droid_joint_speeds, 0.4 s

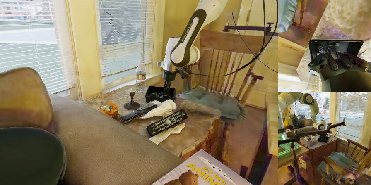R joints -14 59 6 -104 -5 168 -31, 609 -67 23, 9 6 -99, -42 91 2, 25. Camera 215 800 458, 51 -76 -40, -83 -56 1

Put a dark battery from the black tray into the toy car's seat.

[0.00, 0.00, 0.00, 0.00, 0.01, 0.00, -0.01, 0.72]
